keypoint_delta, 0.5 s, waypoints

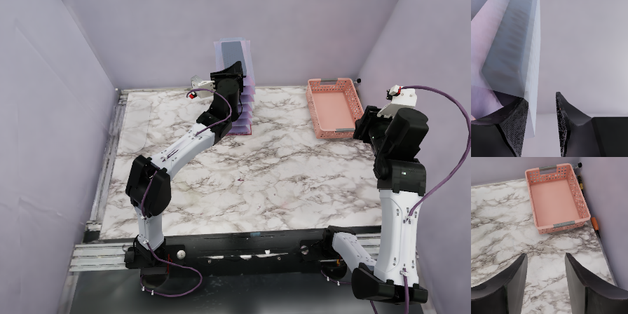R 384 588 448, 14 30 94, 99 0 -15, 43. L 9 594 661, -8 -1 100, -3 -100 -1, 30. Camera 959, 1 87 49, 100 -1 0

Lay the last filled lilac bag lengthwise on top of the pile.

R500500500504500499495500501 L504505493500497502498524496
